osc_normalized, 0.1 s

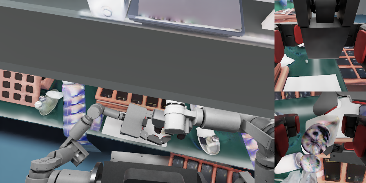R 274 -129 196, -3 -14 -99, 20 97 -14, 106. L 277 -142 184, -20 -97 -15, -98 21 -6, 18. Camera 79 54 1171, 41 2 -91, 9 -100 2

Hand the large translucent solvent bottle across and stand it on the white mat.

[-0.001, -0.003, 0.031, -0.002, -0.001, -0.003, -1.00, 0.002, 0.001, 0.002, 0.000, 0.000, 0.000, 0.84]
